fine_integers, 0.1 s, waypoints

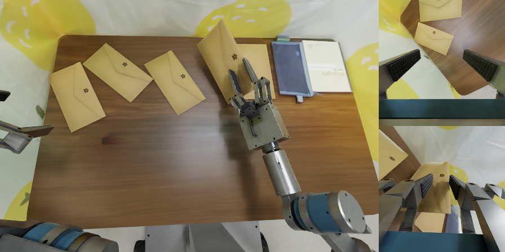R 544 -64 115, 98 14 -14, 20 -62 76, 38. L 416 400 174, 32 -1 -95, -64 -74 -21, 93. Camera 283 108 529, 25 -7 -96, -6 -100 6
54384,-6433,11452,18127,10136,16776,3836,41596,39954,17425,-27911,10916,-4574,9267

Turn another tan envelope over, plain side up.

54402,-6152,11639,17467,10682,16418,3421,41609,39857,17423,-27902,10951,-4565,9268
